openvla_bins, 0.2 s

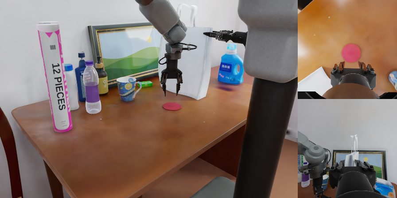R 271 -307 1084, -85 -26 46, 52 -34 78, 41. L 104 -24 1098, 0 92 38, -99 5 -10, 55. Camera 446, 0 -93 -38

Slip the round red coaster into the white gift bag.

128 128 128 128 128 128 115 129 145 134 126 130 129 255
